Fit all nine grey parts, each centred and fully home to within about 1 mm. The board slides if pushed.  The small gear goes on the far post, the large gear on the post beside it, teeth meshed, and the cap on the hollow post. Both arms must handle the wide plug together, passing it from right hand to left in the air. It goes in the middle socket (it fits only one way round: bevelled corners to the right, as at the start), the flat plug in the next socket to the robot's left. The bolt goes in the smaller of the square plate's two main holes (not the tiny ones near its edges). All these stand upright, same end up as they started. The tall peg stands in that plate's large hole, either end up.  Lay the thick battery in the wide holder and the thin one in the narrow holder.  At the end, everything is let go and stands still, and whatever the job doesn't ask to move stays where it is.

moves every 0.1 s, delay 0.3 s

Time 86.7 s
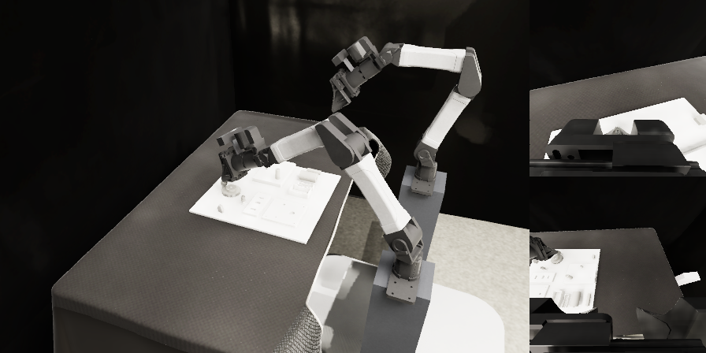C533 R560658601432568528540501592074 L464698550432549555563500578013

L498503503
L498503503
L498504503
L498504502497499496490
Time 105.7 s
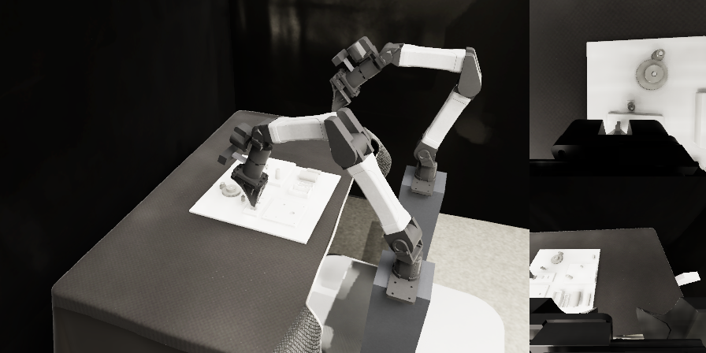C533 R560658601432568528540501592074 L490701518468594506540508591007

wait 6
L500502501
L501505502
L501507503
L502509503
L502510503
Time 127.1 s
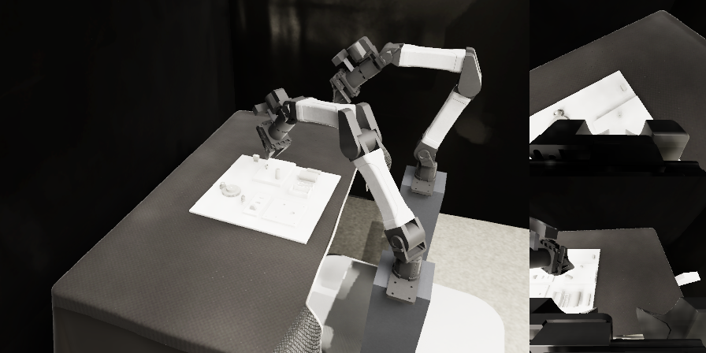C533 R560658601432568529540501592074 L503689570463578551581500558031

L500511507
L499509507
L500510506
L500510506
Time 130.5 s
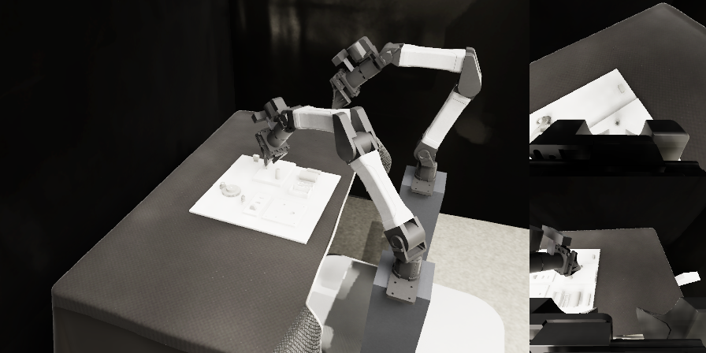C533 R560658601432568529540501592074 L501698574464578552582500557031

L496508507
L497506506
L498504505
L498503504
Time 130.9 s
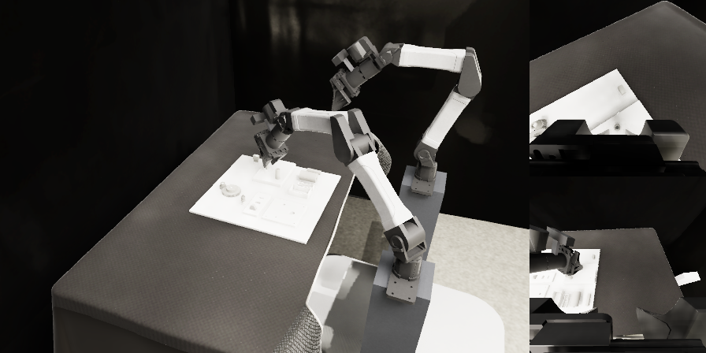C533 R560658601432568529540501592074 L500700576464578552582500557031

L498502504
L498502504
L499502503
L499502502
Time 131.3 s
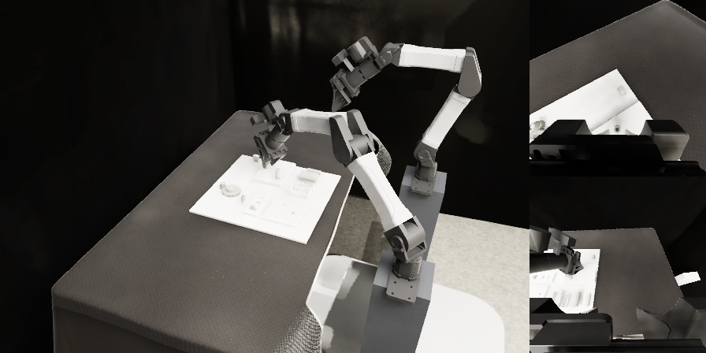C533 R560658601432568529540501592074 L500701576464577552582500557031

hold
hold
hold
L500502499
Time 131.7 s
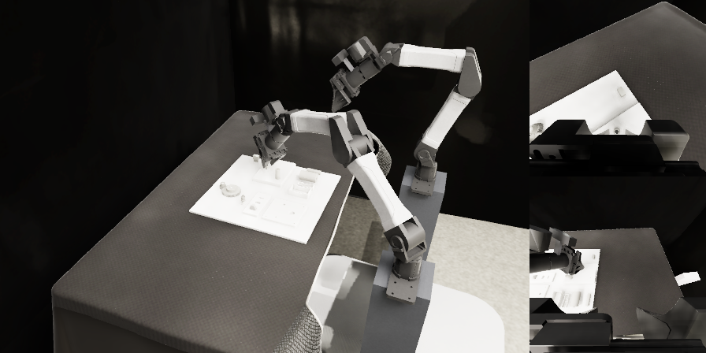C533 R560658601432568529540501592074 L500701577464577553583500556031

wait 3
L500501499499499500469
L500501499499499500469
L500501499499499500483
L501501500500500500491
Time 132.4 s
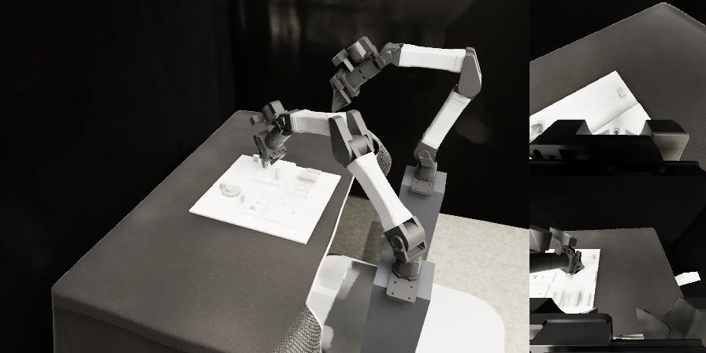C533 R560658601432568529540501592074 L500701577464577553583500556017

L501501500500500500491
L501501500500500500491
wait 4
L500494499
L500486500501500501490
L500479500
L500472500502500502491
L500466500503500502490
L500462500504500502491
L500456500505500503491
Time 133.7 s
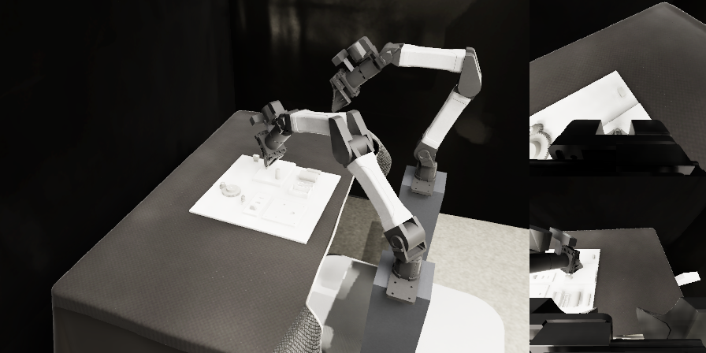C533 R560658601432568529540501592074 L499701577464577553583500556010

L500450500505500504491
L501446498506500504491
L501442497507500504491
L502442494507500505491
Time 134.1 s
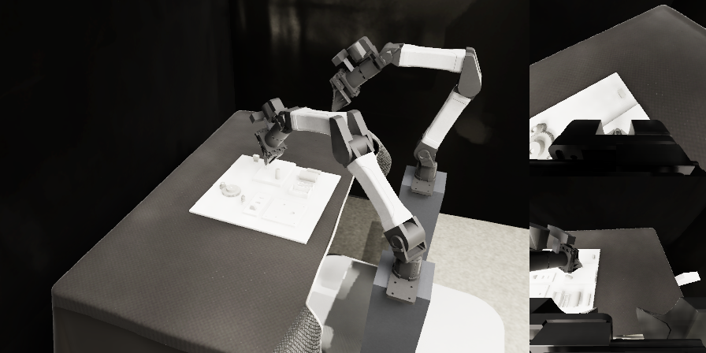C533 R560658601432568529540501592074 L499698577464577553583500556010

L503444491507500505491
L504451485504499503491
L504458482502499501491
L506467470498497498491
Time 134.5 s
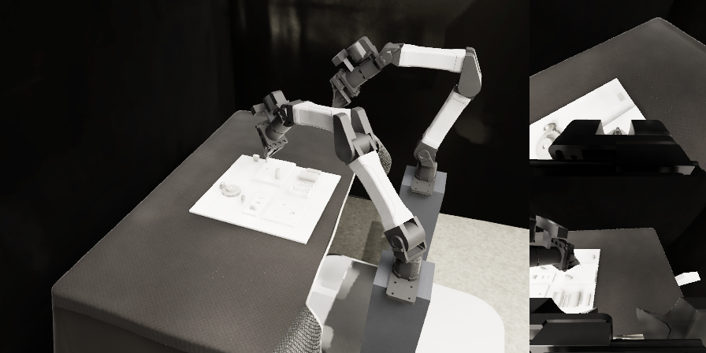C533 R560658601432568529540501592074 L500688577461573556583501556010

L509474457495495495491
L511477453493494494491
L512478449493494494491
L513480449494494494491
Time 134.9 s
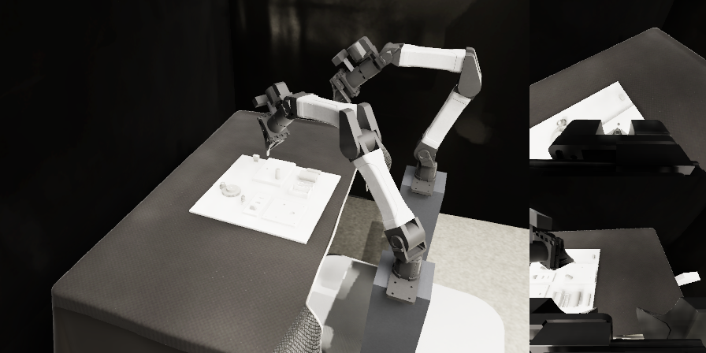C533 R560658601432568529540501592074 L501683573461573556582501557010

L516484445493493493491
L512484456495494494491
L512484458495494495491
L513485456495494495491
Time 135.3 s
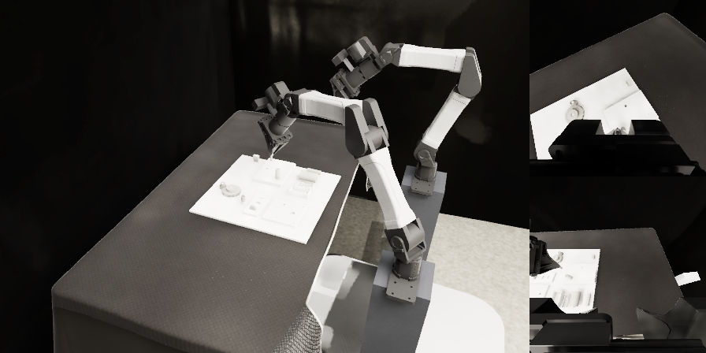C533 R560658601432568529540501592074 L503681560463580548579500561010

L516487449493494494491
L513485457495495495491
L512486457494494495491
L513490455492493494491
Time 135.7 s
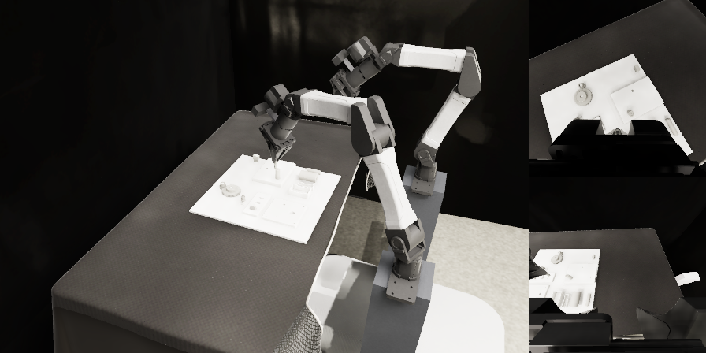C533 R560658601432568529540501592074 L506681548467585541577499564010

L514492459492494494491
L512498463494495496491
L510503468497496498491
L509509474
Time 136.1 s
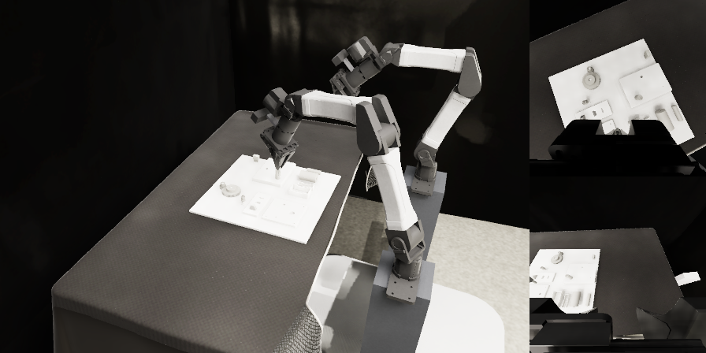C533 R560658601432568529540501592074 L509681537470590533573499568010

L503511482
L498501493503499504491
L495499499504500505491
L493497502505500506491
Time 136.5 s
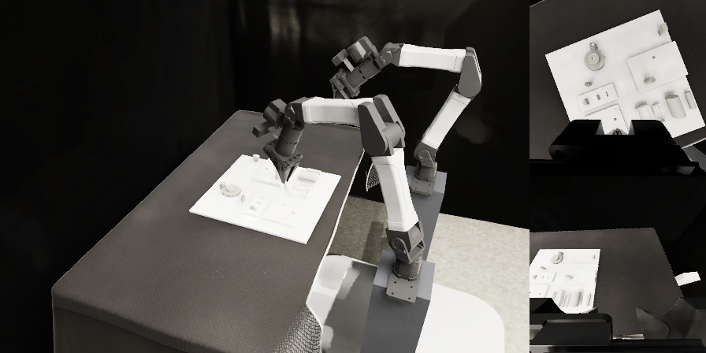C533 R560658601432568529540501592074 L513687527475594525571500571010

L494501500505500505491
L496497499504500504491
L495494500504500505491
L494492501504500505491
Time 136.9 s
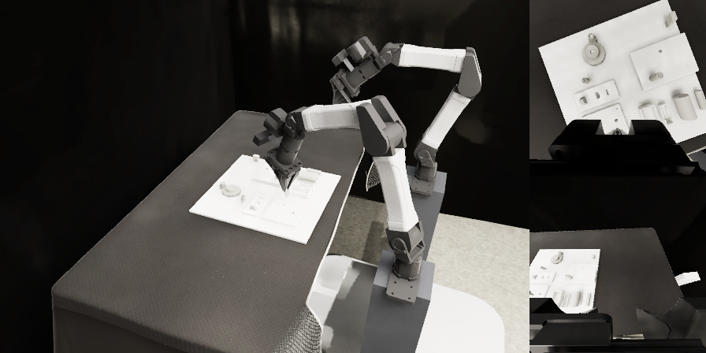C533 R560658601432568529540501592074 L514694525475594525570500571010

L495494500503500504491
L496494499503500504491
L496495500503500504491
L497497499502500503491
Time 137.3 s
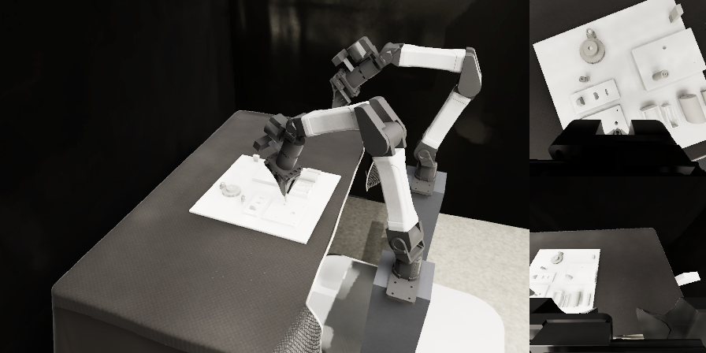C533 R560658601432568529540501592074 L514697525474593526570500571010

L497494499502500503491
L496491500502500503491
L497491499502500503491
L498491498
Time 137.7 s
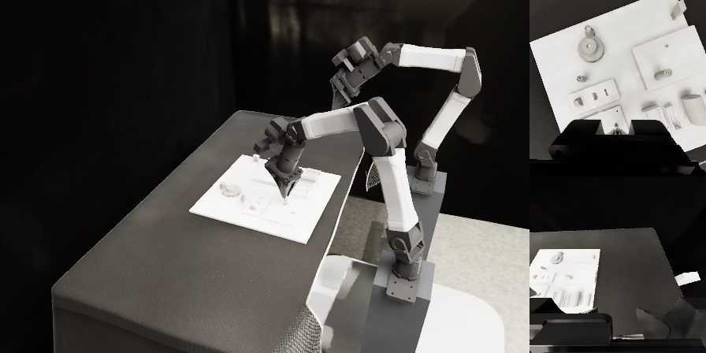C533 R560658601432568529540501592074 L513699525474593526570500571010

L498491498
L498490498
L498489498
L498490498
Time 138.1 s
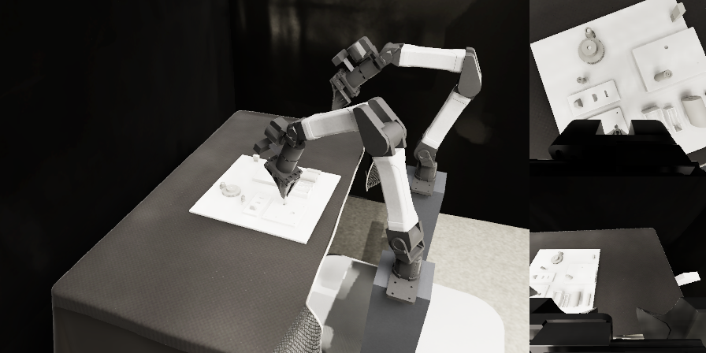C533 R560658601432568529540501592074 L513699526473592527570500571010

L499493499
L499497499
hold
L500502499
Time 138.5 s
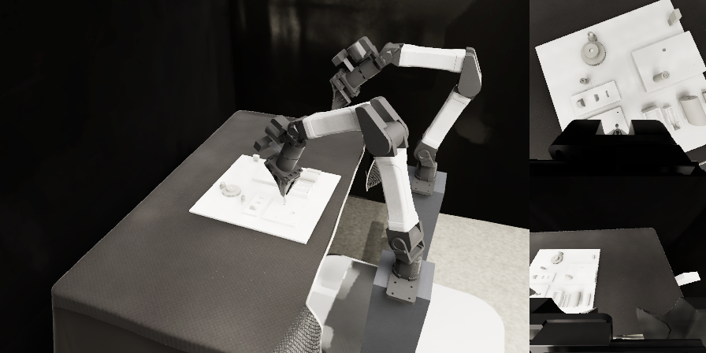C533 R560658601432568529540501592074 L513697526471592528570500571010

L501502499
L501502499
L501502499
L501502499
L501502499
L501502500
L501502500
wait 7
L500502499
L500503499
L500505499
L500506499
L500507500
L498506501
L497506502
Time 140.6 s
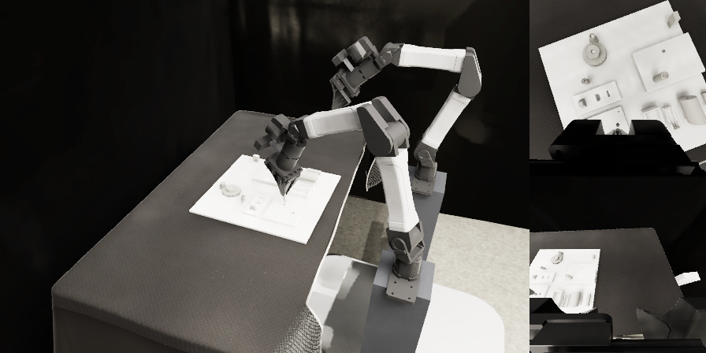C533 R560658601432568529540501592074 L513697525471592528570500571010

L496506503
L496506503
L496505503
L496505503
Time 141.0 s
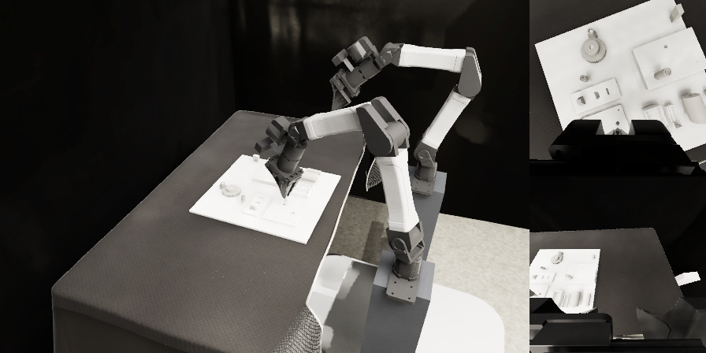C533 R560658601432568529540501592074 L514698524472592527570500571010

L496505503
L496505503
L497505503
L496504503
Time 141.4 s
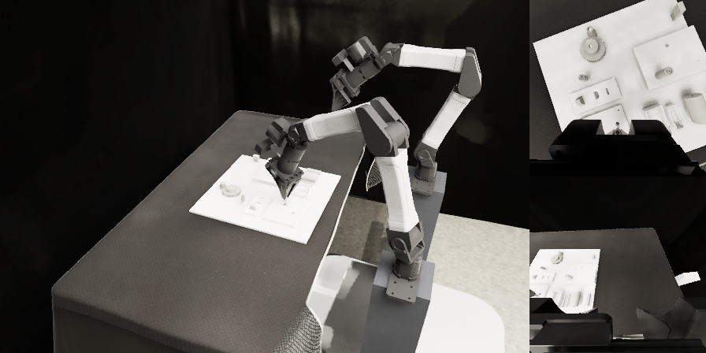C533 R560658601432568529540501592074 L514699524472592527570500571010

L500500500500500500491
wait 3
L494501504
L489501507501500501491
L488501509
L487502509
L489501507
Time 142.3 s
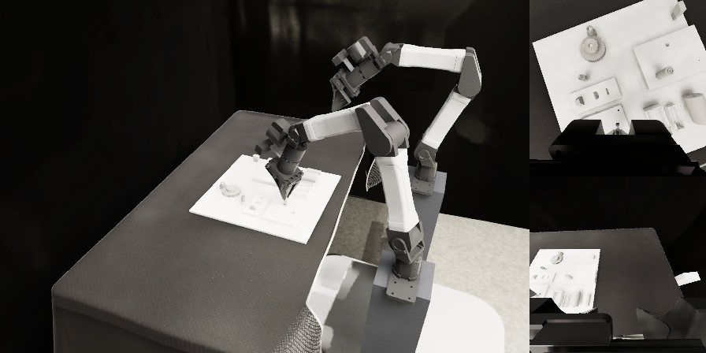C533 R560658601432568529540501592074 L513699524472592527570500571010

L491501506
L492501505
L493501504
L494500504
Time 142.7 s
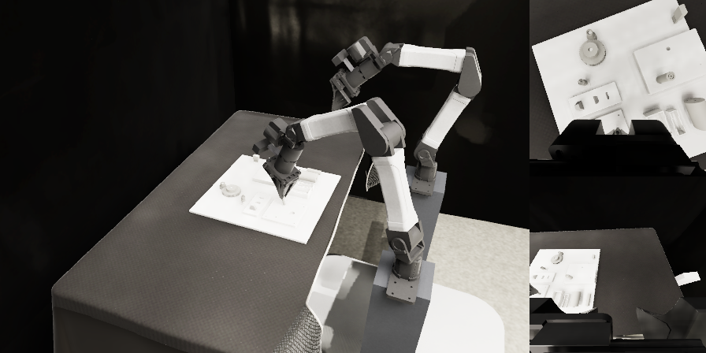C533 R560658601432568529540501592074 L512700526472592527570500571010

L494501504
L496501502504500504491
L497501501507500507491
L499501499509500509491
L501500498510500509491
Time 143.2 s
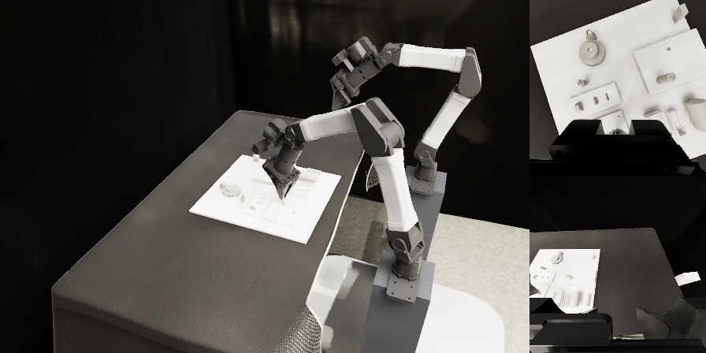C533 R560658601432568529540501592074 L511700526472592527570500571010

L501500497508500508491
L502500497508500508491
L503500496508500508491
L503499497508500508491
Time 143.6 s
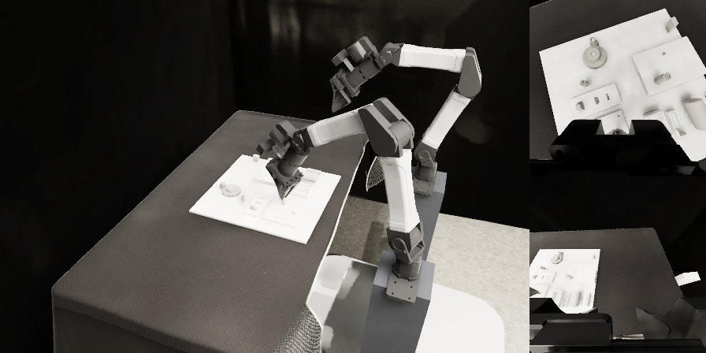C533 R560658601432568529540501592074 L512700526464587535570501571010

L502499497508500507491
L502498498505500504491
L501496499503500502491
L500494499
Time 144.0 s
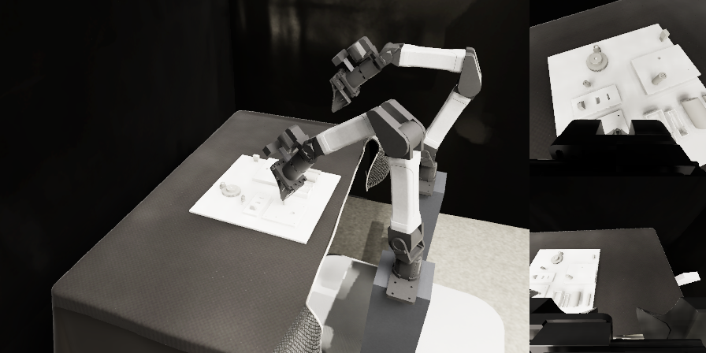C533 R560658601432568529540501592074 L513701525456579542570501571010

L500494499
L500494499
L500494499
L500495499
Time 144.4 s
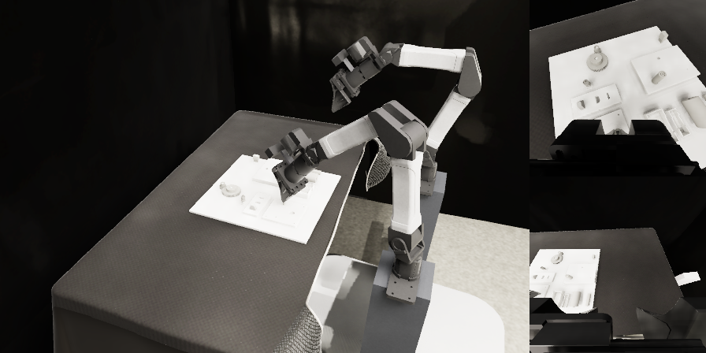C533 R560658601432568529540501592074 L513701525455578543570501571010

L500497500
hold
hold
hold
L500501500
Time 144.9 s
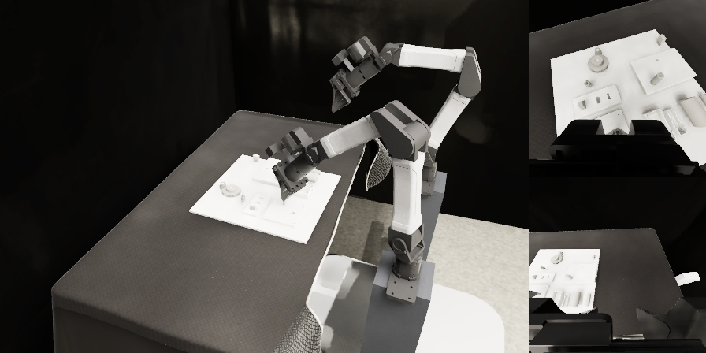C533 R560658601432568529540501592074 L513700525454577545570500571010

L500502500
L500503500
L500504500
L500505500
L500506500
L500506500
L500507500
L500508500
L500508500
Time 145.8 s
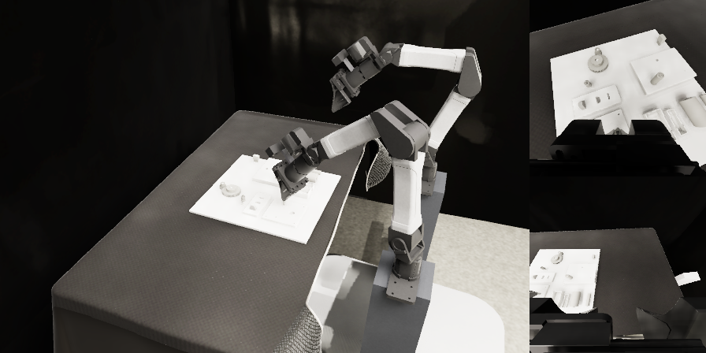C533 R560658601432568529540501592074 L513700525454577545570500571010

L500508500
L500507500
L500507500
L500507500
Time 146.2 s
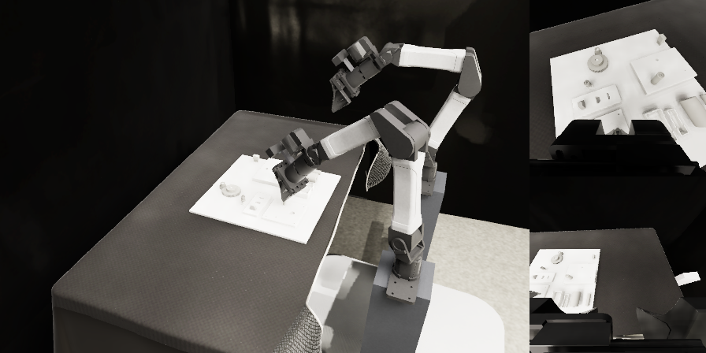C533 R560658601432568529540501592074 L513701525454577545570500571010

L500507500
L500506500
L500506500
L500505500
L500504500
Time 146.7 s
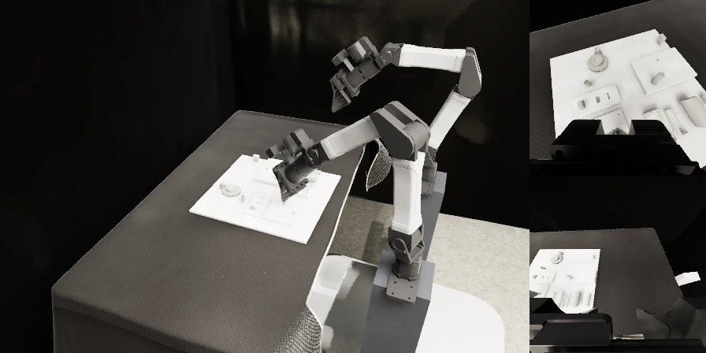C533 R560658601432568529540501592074 L513701525454576545570500571010

L500504500
L500503500
L500500500
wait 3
L500498500
L500496500
L500496500500500500514
L500496500500500500514
L500496500500500500514
L500495500
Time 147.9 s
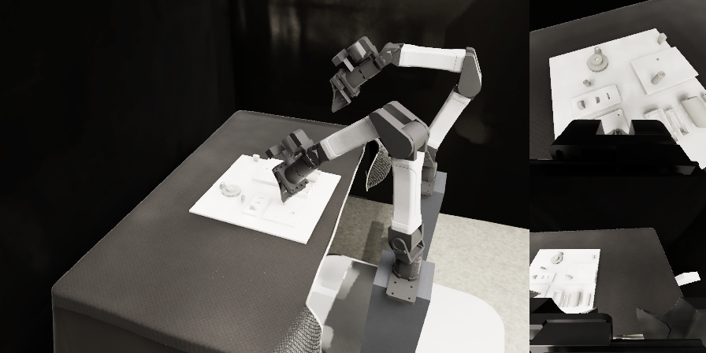C533 R560658601432568529540501592074 L513701525454577545570500571010

L499492501
L498491502
L497491502
L497481502
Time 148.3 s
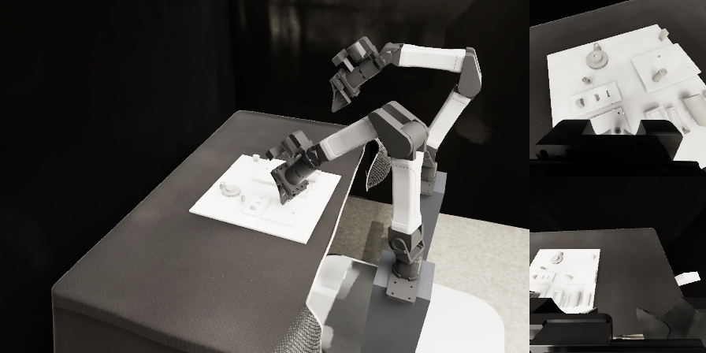C533 R560658601432568529540501592074 L514703524455578544570500571024

L498472502
L498462503502500502500
L499457504502500502500
L500459509
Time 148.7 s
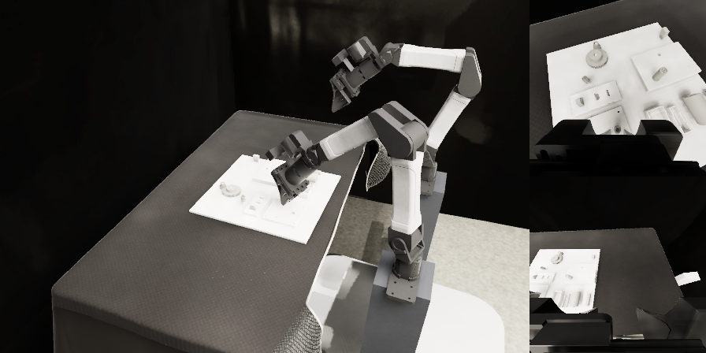C533 R560658601432568529540501592074 L514701524456579543570500571024

L503465512
L504475519497503497512
L506484527494506494512
L505496536492507492508
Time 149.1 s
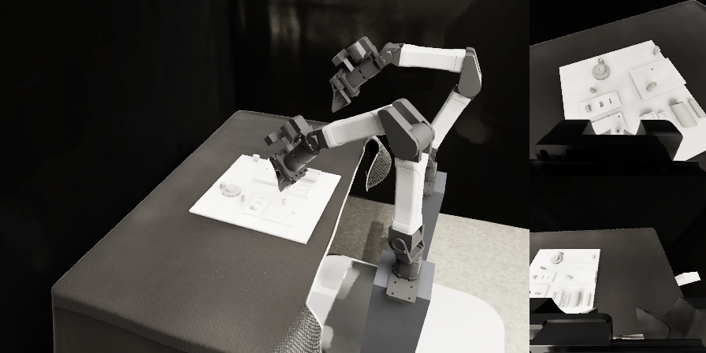C533 R560658601432568529540501592074 L511690526453576545570501571024

L506508539490508490500
L509515525491506491500
L509515523491505491500
L507511525492505492500
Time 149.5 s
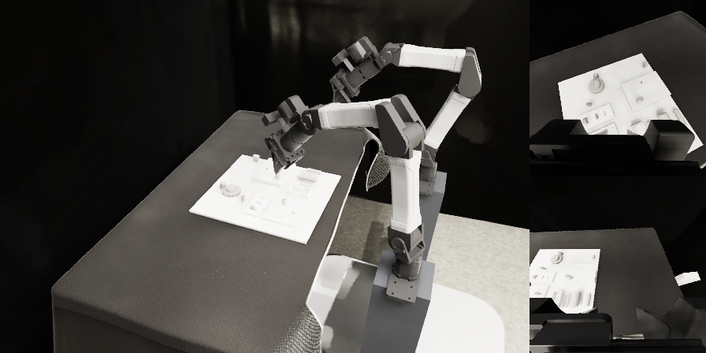C533 R560658601432568529540501592074 L509681539458578546574501567037

L503508532492506492500
L505509532492507492500
L509511518493506493500
L511516511493505493500
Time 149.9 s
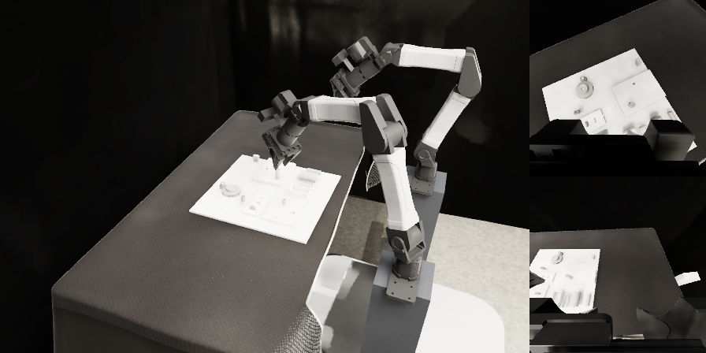C533 R560658601432568529540501592074 L508682548464583542577501563037

L510517508494504494500
L506516513496504496500
L507514512497504497500
L508515509498503497500
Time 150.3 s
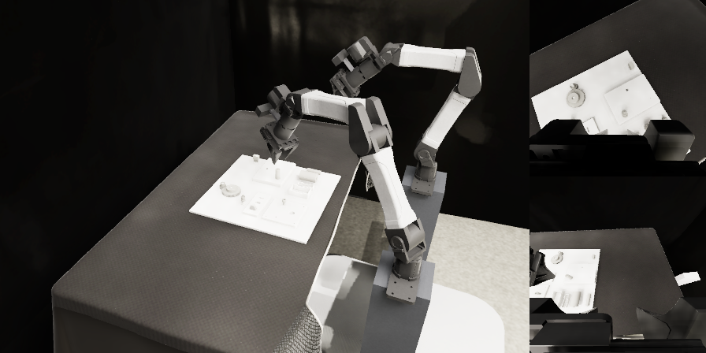C533 R560658601432568529540501592074 L509683554469586539579501561037

L506514507499503498500
L504515506
L504517507
L504520507
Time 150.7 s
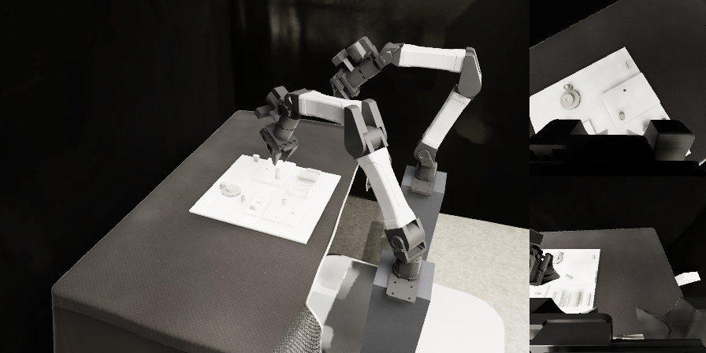C533 R560658601432568529540501592074 L509686556471588538580501560037

L504522508
L504520508
L504517508
L504515507
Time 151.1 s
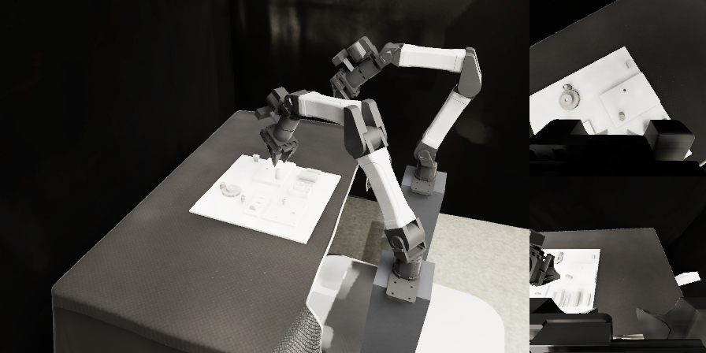C533 R560658601432568529540501592074 L509687556471588538580501560037

L504513506
L504512505
L503508503
L501503502
